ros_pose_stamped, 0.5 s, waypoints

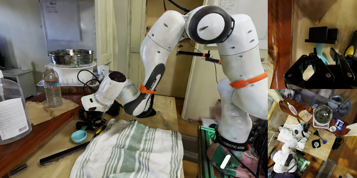R 656 156 51, 52 -2 -85, -82 -27 -50, 45. Camera 226 639 507, 33 -87 -37, -93 -37 5
pose: {position: {x: 0.6560, y: 0.1556, z: 0.0513}, orientation: {x: -0.764, y: 0.585, z: -0.221, w: 0.157}}
gripper: {position: 0.0445}

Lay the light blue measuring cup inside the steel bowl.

pose: {position: {x: 0.6806, y: 0.1598, z: 0.0260}, orientation: {x: -0.765, y: 0.581, z: -0.225, w: 0.164}}
